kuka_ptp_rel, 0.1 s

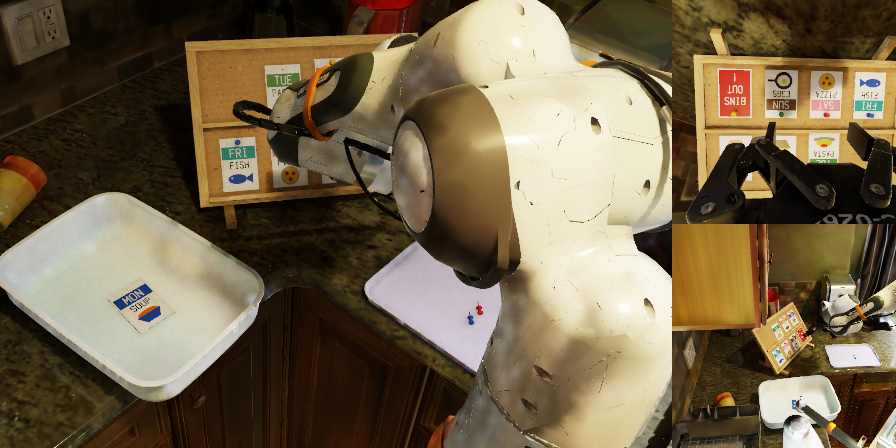R joints 27 0 -15 -137 24 178 -25, 633 106 194, 63 17 -76, -23 97 2, 75. Camera -255 192 837, 73 -8 -68, -4 -100 8

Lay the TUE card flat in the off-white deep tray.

PTP_REL {A1 -4.79, A2 1.90, A3 6.32, A4 1.60, A5 2.60, A6 3.12, A7 -1.69}
GRIP(74.7)
